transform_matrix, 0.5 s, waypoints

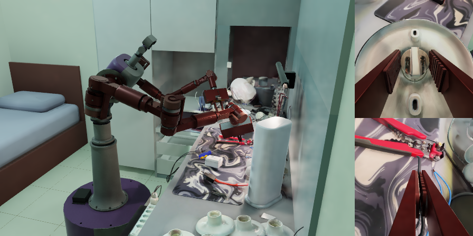R 803 -93 71, 26 56 -79, 95 -1 31, 1. L 705 327 87, 26 -64 -73, -94 -35 -4, 34. Base. Camera 619 -1658 754, -10 93 -34, 99 10 0
right matrix: -0.164 0.952 0.258 0.803 0.828 -0.009 0.561 -0.093 0.537 0.305 -0.786 0.071; gripper: 0.001
left matrix: 0.229 -0.937 0.264 0.705 -0.689 -0.348 -0.636 0.327 0.688 -0.036 -0.725 0.087; gripper: 0.034
base: 0.000 0.000 0.000

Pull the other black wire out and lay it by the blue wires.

right matrix: -0.163 0.958 0.238 0.803 0.822 -0.002 0.569 -0.089 0.545 0.288 -0.787 0.056; gripper: 0.000
left gripper: 0.000
